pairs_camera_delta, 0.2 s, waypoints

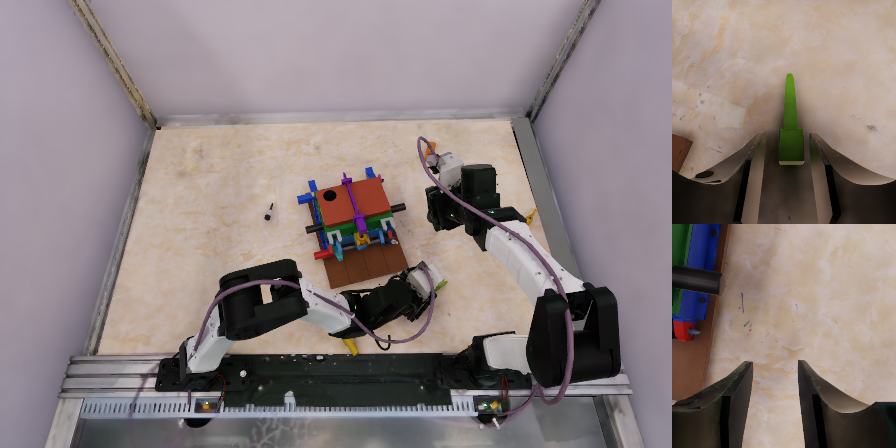R 237 -28 961, -28 -24 93, 91 -38 18, 33. L 214 159 961, 80 -28 53, 54 72 -44, 33. Camera 945, -3 -49 -87

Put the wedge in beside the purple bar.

R: position x=+0 y=+1 z=+1 rotation rx=+0.1 ry=+0.2 rz=+0.1 grip=+1 | L: position x=+0 y=-1 z=-2 rotation rx=-0.1 ry=-0.1 rz=+0.6 grip=-33
